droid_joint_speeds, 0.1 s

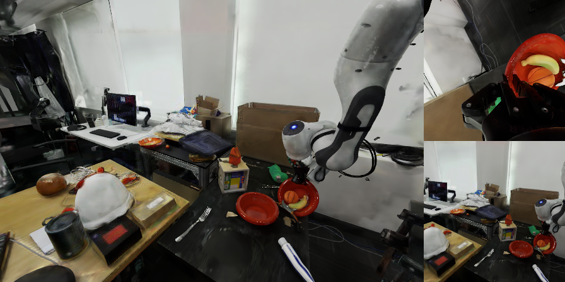R joints 12 47 -26 -121 -42 158 45, 488 -210 130, -12 -54 -83, 18 81 -55, 18. Camera 323 524 565, 70 -62 -36, -66 -75 1

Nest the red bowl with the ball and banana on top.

[-0.17, -0.12, 0.01, -0.06, 0.00, 0.07, -0.18, 1.00]
